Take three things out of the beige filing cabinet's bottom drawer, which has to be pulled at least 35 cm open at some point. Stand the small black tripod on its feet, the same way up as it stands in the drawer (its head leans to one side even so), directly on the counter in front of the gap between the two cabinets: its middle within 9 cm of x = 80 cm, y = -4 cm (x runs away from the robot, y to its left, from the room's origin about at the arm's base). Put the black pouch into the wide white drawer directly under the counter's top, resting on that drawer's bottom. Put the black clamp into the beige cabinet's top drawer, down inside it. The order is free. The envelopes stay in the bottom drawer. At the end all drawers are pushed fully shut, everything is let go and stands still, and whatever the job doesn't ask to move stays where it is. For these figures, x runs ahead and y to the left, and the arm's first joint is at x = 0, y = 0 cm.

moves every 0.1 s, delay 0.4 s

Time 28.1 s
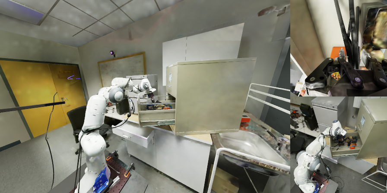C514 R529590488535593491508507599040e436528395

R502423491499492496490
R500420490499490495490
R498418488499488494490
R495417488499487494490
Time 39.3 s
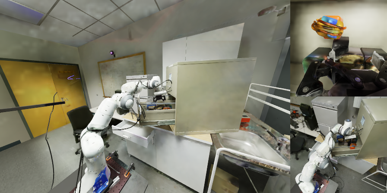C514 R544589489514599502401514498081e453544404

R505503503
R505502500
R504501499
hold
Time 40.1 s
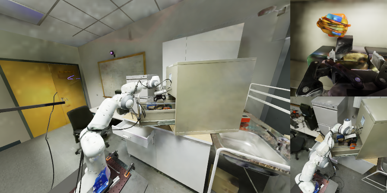C514 R546588491518598502402518498081e453546406

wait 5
R503511499
R507522499
R510532500
R512538499
R512539498
R510537497
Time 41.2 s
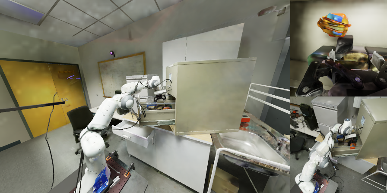C514 R547588491518598502402518498081e453546406

R507534497
R506532497
R505532497
R505532497
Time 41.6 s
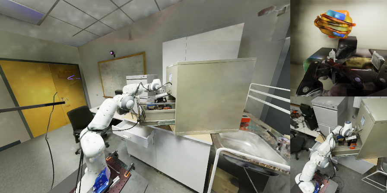C514 R550598492518598501402518498081e454547406

R505532497
R506533498
R504523497
R503514497
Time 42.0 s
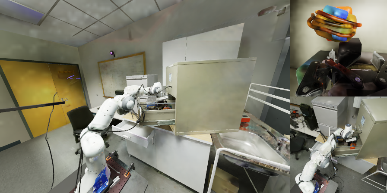C514 R551608492518598501402518497081e455548406

R502506497
R501502497
R501501497501501500460
R501501497501501500460
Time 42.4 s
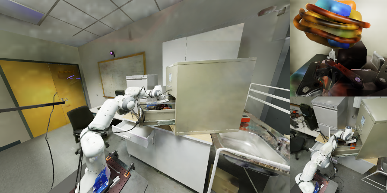C514 R553616492518598501402518497081e456549407

R500501497501501500460
R498501497500501501460
R497501498500500501460
R497502498500500501460
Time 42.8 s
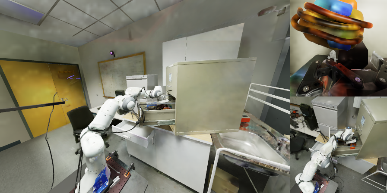C514 R553617492518598502402518497074e456549407

R497502498500500501460
R497502498500500501460
R497502499
R498502499
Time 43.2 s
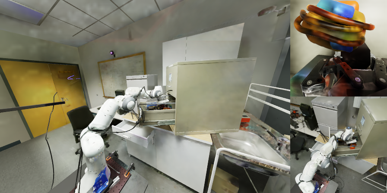C514 R554616492519598502402519498057e456548406

R498503500
R499503500
R499503501
R499502501
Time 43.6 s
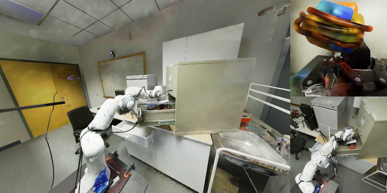C514 R553616491519598502402519498056e456548406

R499502501
R499502501
R499502501
R499502501
R499502501
R499502501
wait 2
R495485500
R491469500
R486454499
R485439499
R485427500
R485421500
R479414501497498496490
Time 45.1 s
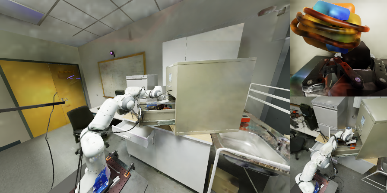C514 R552616491517599501402517497054e455547405

R473408502494496494490
R464406503491494489490
R460406504489492484490
R453410502487492481490
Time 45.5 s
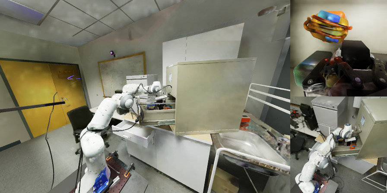C514 R546601490516599501401516497053e452544404

R448413500486492479490
R445416497487493478490
R443418495488495477490
R440422492489496479490
